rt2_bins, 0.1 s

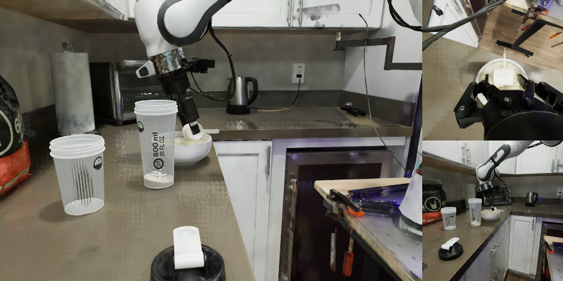R 533 -249 89, -29 -10 -95, -32 95 0, 80. Camera 525 563 270, -6 -97 -25, -100 6 0

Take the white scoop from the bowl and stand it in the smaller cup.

0 128 128 128 128 128 128 24
